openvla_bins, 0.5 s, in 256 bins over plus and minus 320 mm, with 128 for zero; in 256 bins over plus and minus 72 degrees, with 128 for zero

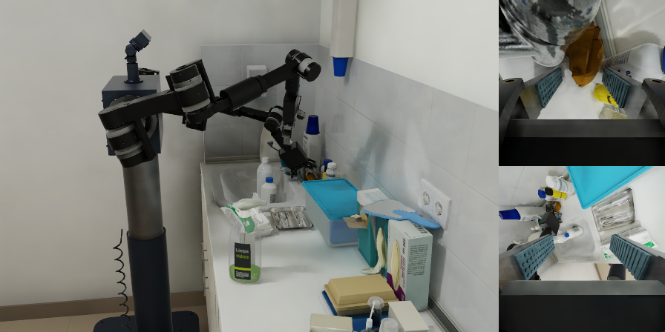R 146 -115 1760, 2 64 77, -23 75 -61, 82. L 277 56 2195, 54 65 54, 84 -39 -37, 62. Camera 857, 0 -94 -34

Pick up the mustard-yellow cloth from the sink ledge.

128 128 128 128 128 128 254 129 127 129 128 127 128 172
